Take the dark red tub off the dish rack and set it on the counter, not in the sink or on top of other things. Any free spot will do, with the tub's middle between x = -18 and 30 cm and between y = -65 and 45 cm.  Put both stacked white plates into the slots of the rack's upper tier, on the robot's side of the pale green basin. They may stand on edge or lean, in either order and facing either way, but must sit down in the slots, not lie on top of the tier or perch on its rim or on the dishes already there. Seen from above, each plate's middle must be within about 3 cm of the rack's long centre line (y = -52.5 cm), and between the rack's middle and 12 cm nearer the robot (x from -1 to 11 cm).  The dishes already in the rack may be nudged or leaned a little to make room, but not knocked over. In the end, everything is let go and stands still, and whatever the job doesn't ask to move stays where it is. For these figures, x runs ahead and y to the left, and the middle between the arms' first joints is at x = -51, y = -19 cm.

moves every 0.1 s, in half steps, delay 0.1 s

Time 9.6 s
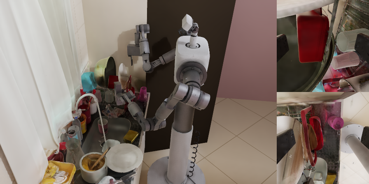C534 R500768754501600500599499484094e519748711 L454796705476530592514595473091e517773567

L498478472516486439488
L499470482520482425488
L502468488523482420488e506504499
L501466490525480418492e501502494
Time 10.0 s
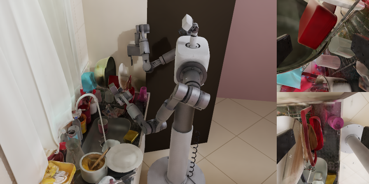C534 R500768754501600500599499484094e519748711 L454790701481528594562577490076e519775565

L498468486523480418489
L500466488523482420491
L503472492521484430492e508504499
L501478492516486441494e496502488
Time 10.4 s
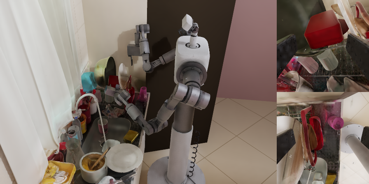C534 R500768754501600500599499484094e519748711 L454784698483523596595529510063e521776565

L499484492510490458495
L497488494508494471500
L500492498504496485500e492498489
Le488498488
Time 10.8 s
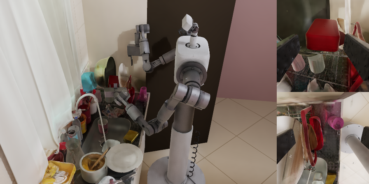C534 R500768754501600500599499484094e519748711 L454782697483522596599504516059e522776564

hold
hold
hold
hold
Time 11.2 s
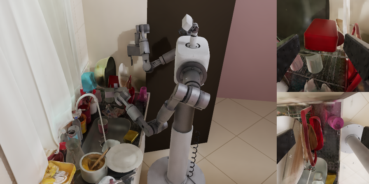C534 R500768754501600500599499484094e519748711 L455782697483522596599504516059e521776563

hold
L497500508502502502500
L497502519
L494502529502502502500
L493500539505502505500e458472502
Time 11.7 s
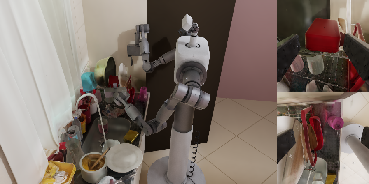C534 R500768754501600500599499484094e519748711 L453783700483521596599506516059e518774565

L491498552507502507500e449462509
L488502556505502509500
L487500550505502505516
L492494546504502501516
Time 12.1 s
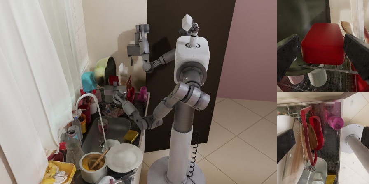C534 R500768754501600500599499484094e519748711 L452783712484516598598512514069e511767569

L494496531502500500518e477470523
L497496523500500498513e473472510
L494498515500500500510
L495500511500500500506
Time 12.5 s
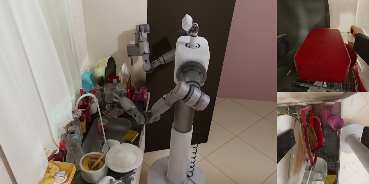C534 R500768754501600500599499484094e519748711 L450783716484515598598512514091e508762574

L501498506
Le489494495
Le491494495
hold
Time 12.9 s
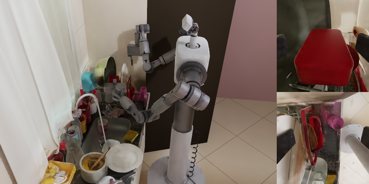C534 R500768754501600500599499484094e519748711 L451782717485515598598511514093e508761575

hold
hold
L500504502
L501504504
L501508504
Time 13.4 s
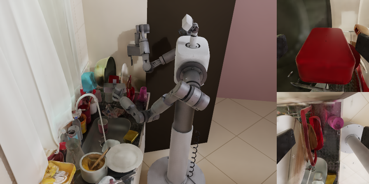C534 R500768754501600500599499484094e519748711 L450783717484515598598512514093e507761575

L501510506498500502500e488490500
L501516504e490490501
L500522500
L500522498
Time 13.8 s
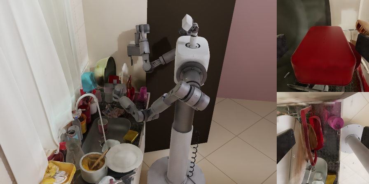C534 R500768754501600500599499484094e519748711 L450786718484516597598513514093e507760577

L500518500
L502514502
L500512502
L500510500e490492497
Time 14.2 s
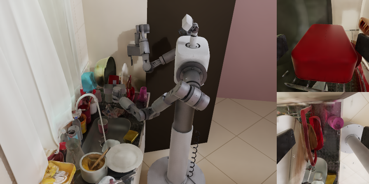C534 R500768754501600500599499484094e519748711 L450786719484514598598510515093e508759579

L500506498e487492494
L499506496
L500506498
L500506498
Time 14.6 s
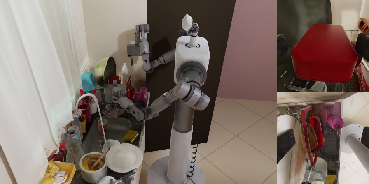C534 R500768754501600500599499484094e519748711 L450786719484514598598510514093e507759578

L500504498
L499510496
hold
hold
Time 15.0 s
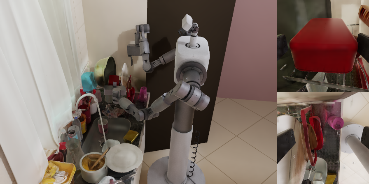C534 R500768754501600500599499484094e519748711 L450789718484516598598512514093e507759578

L500500500500500500494
L500500500500500500494
L500500500500500500488
L500498500500500500488
L500500500500500500488
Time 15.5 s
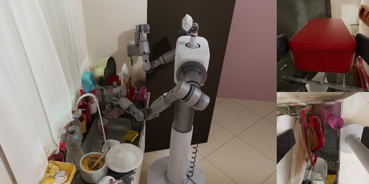C534 R500768754501600500599499484094e519748711 L450789718484516598598512514088e507759578

L500502500500500500494
L500500500500500500494
L500498500500500500494
L500500500500500498504
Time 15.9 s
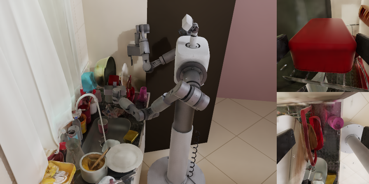C534 R500768754501600500599499484094e519748711 L450789718484516598598512514088e507759578

hold
hold
hold
L500496498501500504500
L501492496499500506500
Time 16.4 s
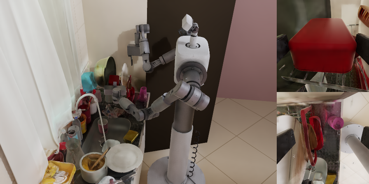C534 R500768754501600500599499484094e519748711 L450789718484515598598512514088e507759577

L501488494497500508500
L503488492498500512500
L501480490498498527500
L501476490495498537500e474498459
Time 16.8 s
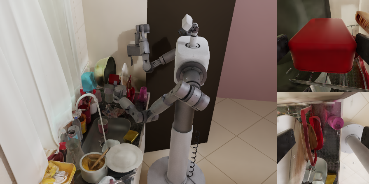C534 R500768754501600500599499484094e519748711 L451785717482515597596524514088e504759572

L501474490494496545500e462486457
L497470490495494553500
L499468490494494555500
L499468490493494553500
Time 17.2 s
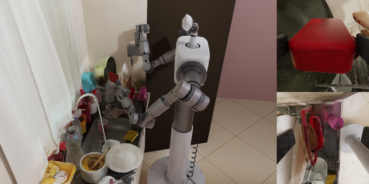C534 R500768754501600500599499484094e519748711 L452780715474510596579560515088e499757566

L500470486494494545500
L501472480496494543500
L502482459498498531500
L508488442497502523500
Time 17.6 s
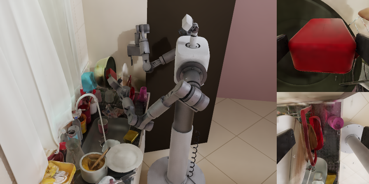C534 R500768754501600500599499484094e519748711 L451773711469504595556581515088e497758558

L509498418498504512500
L513502405500506502500
L512506401500506500500
L512504401500506500500
